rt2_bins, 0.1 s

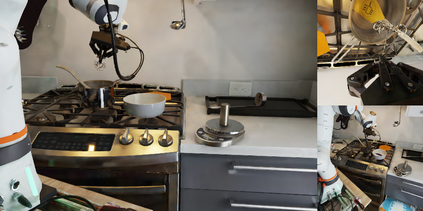R 653 239 251, 21 50 -84, -58 75 30, 3. Camera -318 -554 414, 85 43 -30, 45 -89 -1

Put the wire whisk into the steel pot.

0 125 131 129 131 120 140 255
